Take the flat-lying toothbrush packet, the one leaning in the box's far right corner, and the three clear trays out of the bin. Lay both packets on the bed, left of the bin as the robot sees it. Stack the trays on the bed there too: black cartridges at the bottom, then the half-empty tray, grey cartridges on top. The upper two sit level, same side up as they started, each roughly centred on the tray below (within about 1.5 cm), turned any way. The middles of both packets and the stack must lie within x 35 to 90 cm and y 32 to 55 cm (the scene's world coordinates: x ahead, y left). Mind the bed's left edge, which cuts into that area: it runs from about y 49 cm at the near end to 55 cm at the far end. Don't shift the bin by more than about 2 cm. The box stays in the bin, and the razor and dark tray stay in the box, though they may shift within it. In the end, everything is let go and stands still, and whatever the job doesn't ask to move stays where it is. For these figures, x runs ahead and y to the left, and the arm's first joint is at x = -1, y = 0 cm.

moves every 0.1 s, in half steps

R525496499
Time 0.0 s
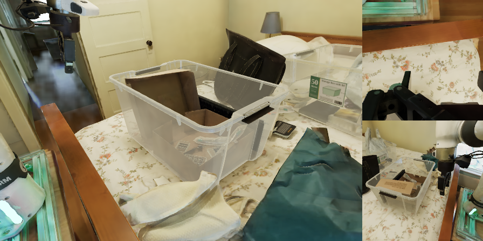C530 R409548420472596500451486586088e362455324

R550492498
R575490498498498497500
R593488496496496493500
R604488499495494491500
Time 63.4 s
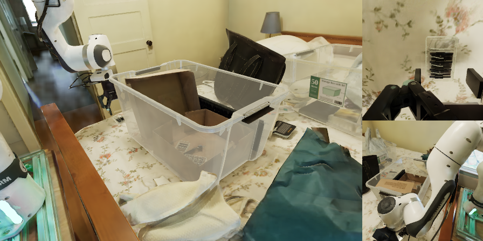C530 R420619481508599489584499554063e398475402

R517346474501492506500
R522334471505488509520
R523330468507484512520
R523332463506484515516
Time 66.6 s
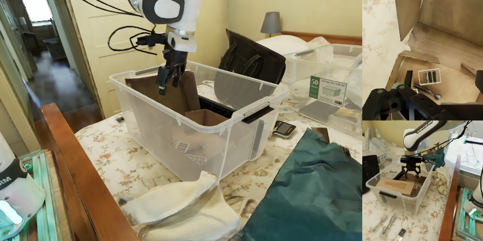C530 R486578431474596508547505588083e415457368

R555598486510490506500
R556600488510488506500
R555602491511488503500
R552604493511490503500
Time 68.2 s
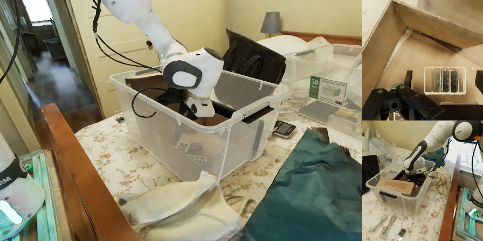C530 R492622422464593510534503594083e437477380

R522542513504502495500
R522538513504502495500
R520538511505502497500
R520538511505502497500
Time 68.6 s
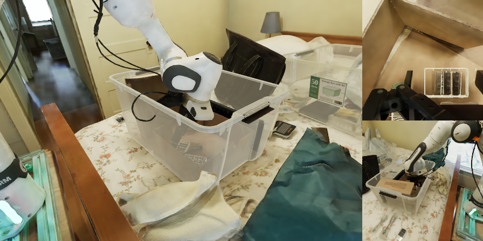C530 R491625422464593510535503594083e438478381

R522532510505500497500
R523528512505500497500
R525524511504500495500
R525520511504502495500
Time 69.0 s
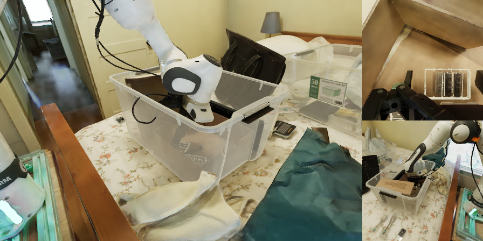C530 R491626422464593511535503594083e439479381

R523520512504502495500
R522520510505502497500
R518518508
R515514505
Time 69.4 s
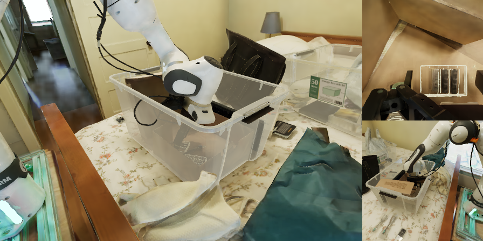C530 R493628423466593512535501594083e440481382

R509508504
R504502502
hold
R498496501
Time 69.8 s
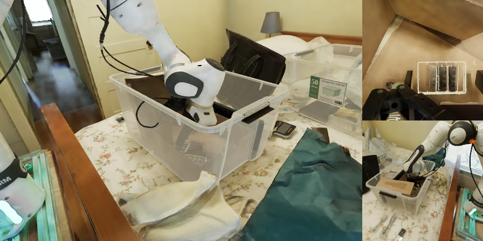C530 R494629424466593513535500594083e441482382

R497496499
R496496498
R496496498
R496496498
R496496498
R496496498
R496496498
R496496498
R496496498
R496496498
R496496498
R496496498
R496496498
R497496499
R499498498
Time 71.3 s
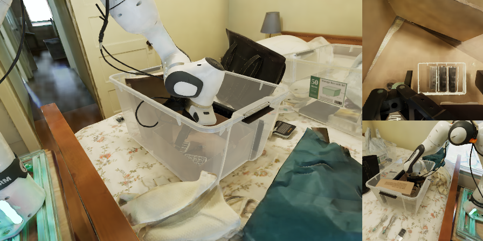C530 R494628424466593513535500594083e440482382

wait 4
R501508502
R501514502
R501514502
R501520502
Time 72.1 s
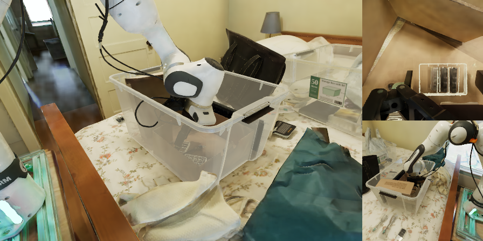C530 R494628423465593513535500594083e440481382

R501524502
R503526501
R504526502
R505524504
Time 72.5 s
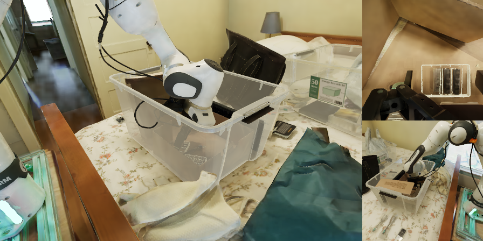C530 R493629423465593513535501593083e440482382

R506520506
R506518506
R506516506
R508512505
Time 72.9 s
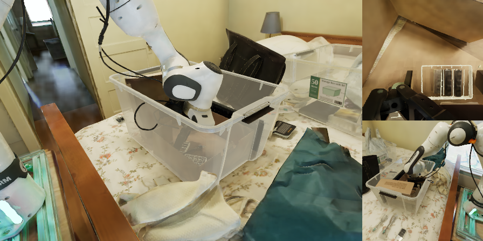C530 R493631423466593513536500593083e441483382

R508506505
R508502505
R506498503
R504498502
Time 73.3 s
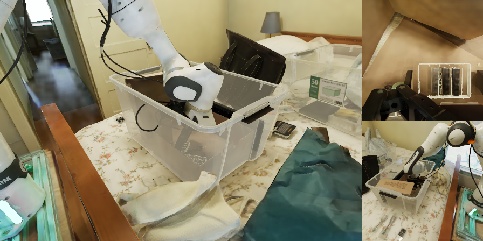C530 R494632424466593513535500594083e442484383

hold
hold
R496498498
R496498498
R496498498
R495498499
R496498500
R496498500
R496498498
R496498498
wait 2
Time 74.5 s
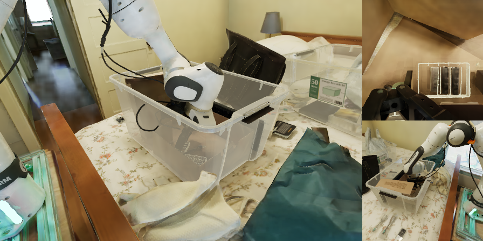C530 R494632424466593513535500594083e442484382

hold
R499498498500500500460
R499498498499500498460
R499498498499500498460
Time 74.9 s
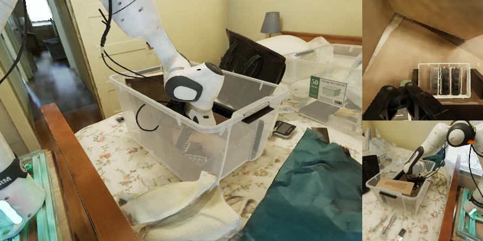C530 R494632424466593513535500594069e442484382

R499498498499500498460
R499500498499500498460
R499500498499500498460
R499500498499500498460
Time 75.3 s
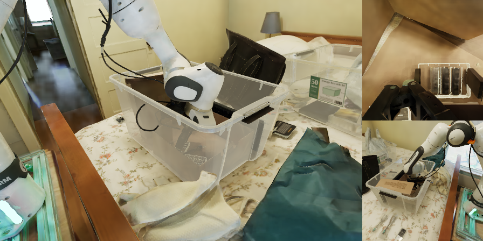C530 R494632424466593513535500594064e442483382

hold
R499484494
R498468489
R505434488
R510402489
R511378498498494501490
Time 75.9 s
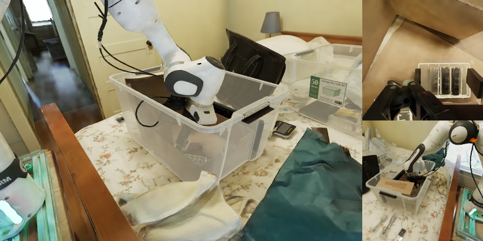C530 R495625424466593514536498593064e439480381

R509368504497486502490
R504368511496472500490
R506374518493460500490
R504368530493450500490
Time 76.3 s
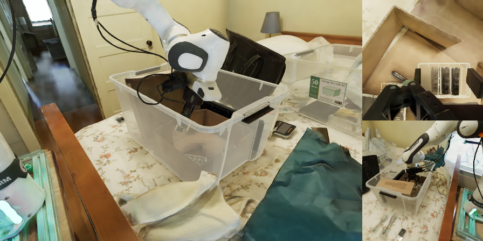C530 R496606426464593511523498597064e434472377

R505358541495444499490
R506350550495442499490
R505346555496442498490
R501346560496442498490
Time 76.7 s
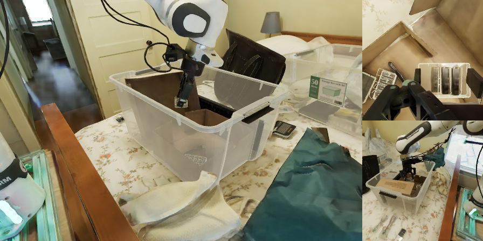C530 R495584434463593500495498600064e429468377

R495350563495442499490
R484358567494442497490
R474364571494442497490
R456376575495440496490
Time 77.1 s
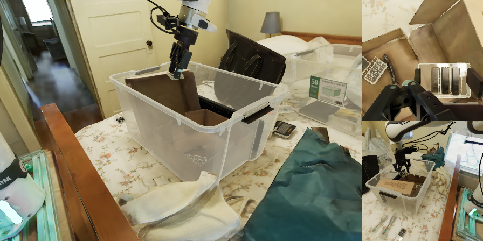C530 R490563445464593490467497594064e425466378

R441384577495440496490
R436410568495446496490
R438432557495454496490
R442450548495458496490
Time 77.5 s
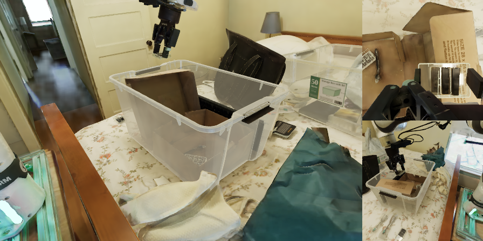C530 R478549456469593482443497582064e420466381

R444464542495460496490
R440472540495460496490
R437476539495460496490
R432482538495460496490
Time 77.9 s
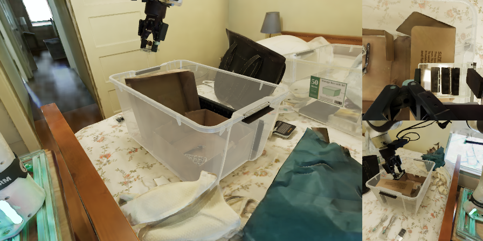C530 R466546463473593476428497570064e417465383

R429488537495460496490
R429492537497462495490
R430502534496462493490
R430510532496460493490
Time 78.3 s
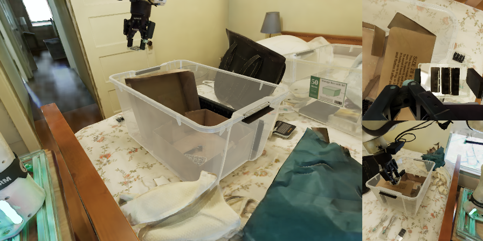C530 R453546470478593471416497555064e412465386

R429516530497460495490
R434528530499460494490
R438540532499460494490
R443548533500462493490
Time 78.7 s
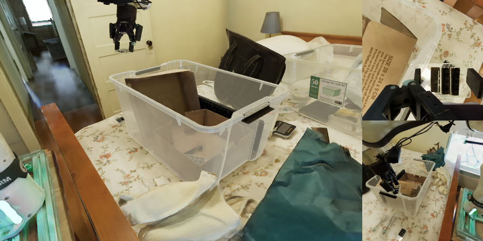C530 R440549474483592466407497537064e409465388

R449562532502462492490
R455574534503460494490
R461582532503460494490
R471590529501460495490
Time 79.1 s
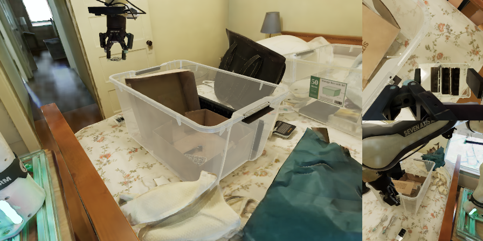C530 R431558477491593463402498519064e406466390

R476596526501460495490
R480598526502460496490
R485600523504460495490
R490600522504460495490
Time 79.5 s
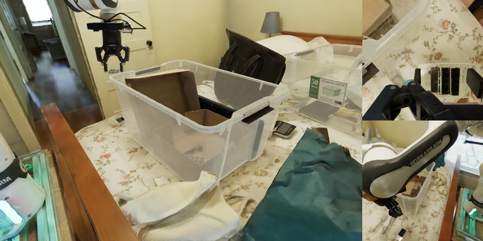C530 R425572479498593462400498500064e405468394

R493600520504460495490
R492602518504460495490
R492602518504460495490
R492604518502460496490
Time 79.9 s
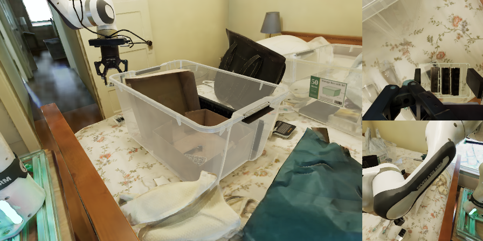C530 R423585479504593463401498484064e404471397

R493602520502454496490
R494604522503448498490
R494604522505446497490
R494604522505448497490
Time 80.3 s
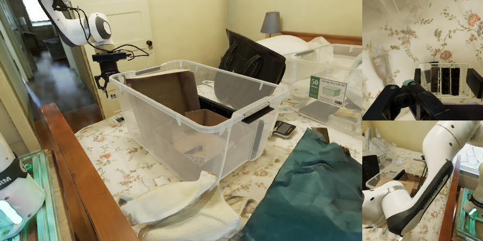C530 R421601480514593465409498459064e404475401

R495604519503460498490
R495598519503472498490
R499574522503482498490
R504566523505488497490
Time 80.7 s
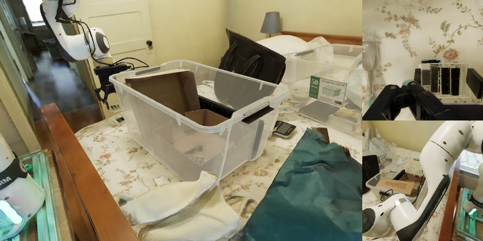C530 R419613479518593467415498448064e405480405

R507556524505492497490
R507550524505494497490
R507546524505496497490
R508542525505496497490
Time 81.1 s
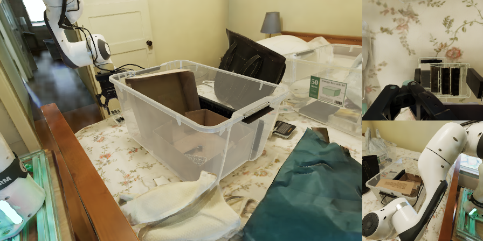C530 R419620479517593467416497446064e406483407

R509536527504498495490
R509534527504498495490
R508532530506498494490
R508532530506498494490
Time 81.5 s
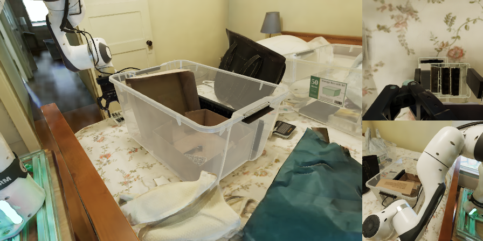C530 R419624479517593467416496446064e406485409

R508532530506498494490
R507526528506498494490
R507520528506498494490
R509514527506500494490
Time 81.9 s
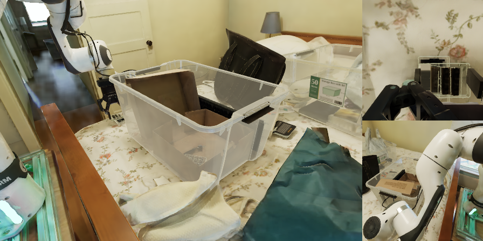C530 R419626479517593467416496446064e406486409

R509512527506500494490
R509510527506500494490
R509510527506500494490
R507510524504500495490
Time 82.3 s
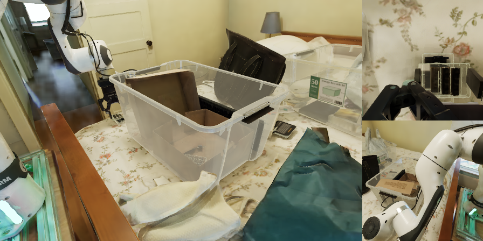C530 R420626481518593469416498445064e406487410

R505510516
R501508509
R500504504
hold
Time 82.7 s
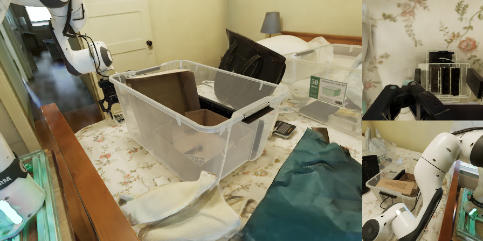C530 R420628482519593470416500445064e406488411

R502496499
R501496497
R500496496
R500496496
R500496496
R500496496
R500496496
R500496496
R500496496
R500496496
R500496496
R500496496
R500496496
R500496496
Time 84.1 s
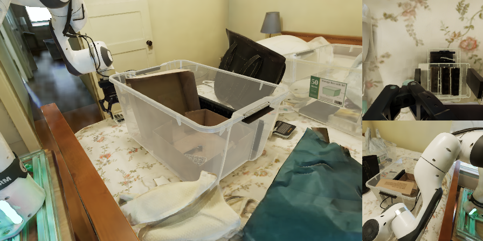C530 R420628483520593470416500445064e406488411

R500496496500500500520
R500496496500500500520
R500498496500500500520
R499500498500500500512
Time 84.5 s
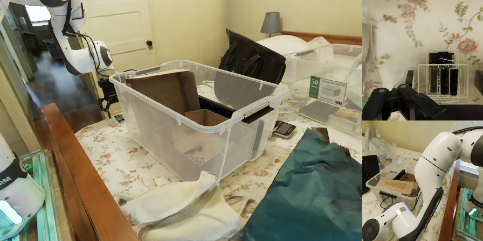C530 R420627482520593470416500445082e406488411

hold
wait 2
R500474493
R498444485
R502400480
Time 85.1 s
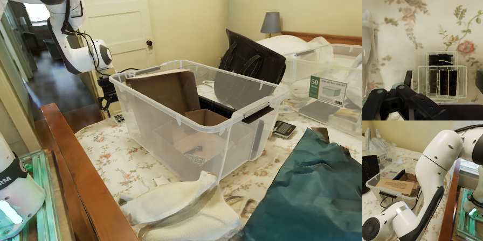C530 R420626482520593470416500445084e406487410

R503364477
R507338473498514501500
R508326470497528502500
R509326467498540504464
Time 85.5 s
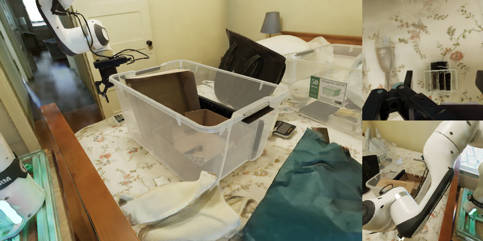C530 R424602480520593470412503452082e404474400

R510330469498550504464
R511336471499554503467
R513340474499558503478
R517342474499558503488
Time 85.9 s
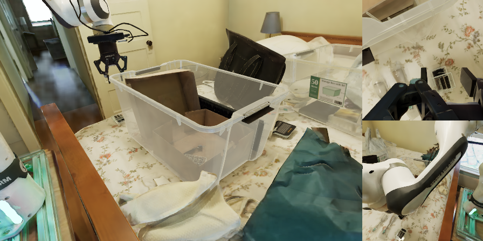C530 R428577475513593466403505476048e402465390

R521342473499560503500
R533352462499560503500
R542360452501560502500
R547392447502554503500
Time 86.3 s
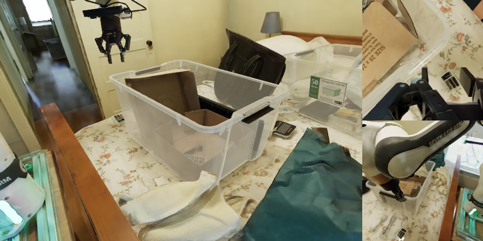C530 R435555468505593464400507505047e401459382

R546418445502548503500
R542440445500544504500
R541464443500542504500
R541480439500540504500
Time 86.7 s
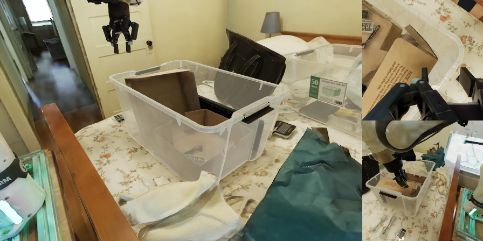C530 R445546459499593464404509527047e401456375

R541490436500540504500
R542500433500540504500
R542508433503540505500
R543512435503540505500
